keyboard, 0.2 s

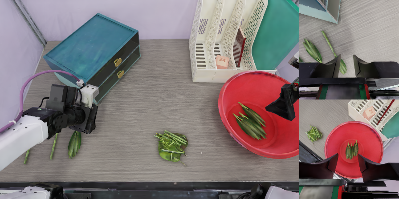R 371 490 279, -47 67 57, 78 1 63, 71. L -242 655 277, 18 87 46, 94 -1 -35, 41. Camera 707, -1 86 50, 100 2 0

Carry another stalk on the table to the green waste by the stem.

R> d1 f2 L> a10 w3 q3 x1
